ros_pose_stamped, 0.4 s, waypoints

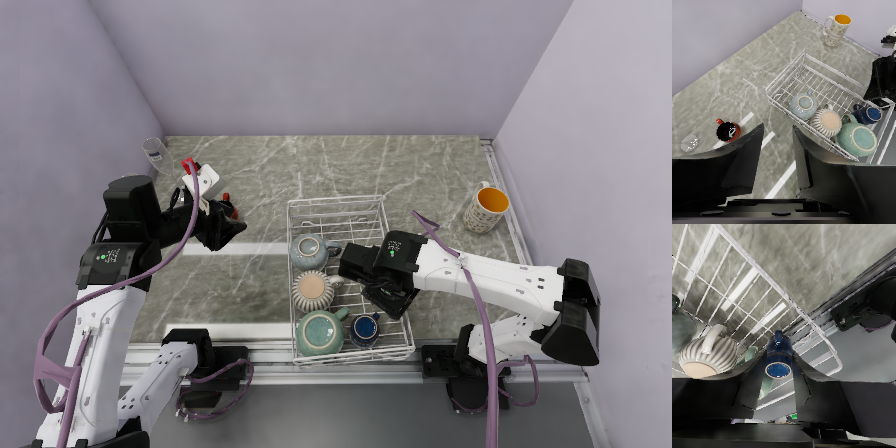R 99 -108 146, 18 -20 -96, -65 -76 3, 37. L 233 201 294, 62 -68 -38, -74 -68 0, 45. Camera -119 10 854, 51 -2 -86, -1 -100 1
right_pose: {position: {x: 0.0994, y: -0.1083, z: 0.1464}, orientation: {x: 0.929, y: -0.343, z: 0.122, w: 0.062}}
right_gripper: {position: 0.0373}
left_pose: {position: {x: 0.2335, y: 0.2006, z: 0.2936}, orientation: {x: 0.761, y: -0.334, z: 0.509, w: 0.225}}
left_gripper: {position: 0.0452}

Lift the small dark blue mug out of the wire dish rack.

right_pose: {position: {x: 0.0997, y: -0.1033, z: 0.0729}, orientation: {x: 0.932, y: -0.343, z: 0.107, w: 0.050}}
right_gripper: {position: 0.0359}
left_gripper: {position: 0.0454}
